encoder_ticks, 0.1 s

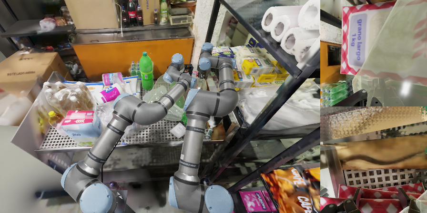R joints 77 -31 34 -97 -89 81, 882 -318 101, 7 1 -100, -99 9 -7, 70. L joints 56 -23 29 -123 -86 59, 910 -177 99, 42 -19 -89, -90 -1 -43, 0. Camera -120 -25 940, 65 2 -76, 1 -100 -2
2922,1697,2439,942,1038,2973,70,2686,1787,2377,644,1074,2717,0

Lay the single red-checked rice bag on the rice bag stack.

2916,1689,2444,945,1043,2965,70,2690,1765,2402,636,1067,2724,0
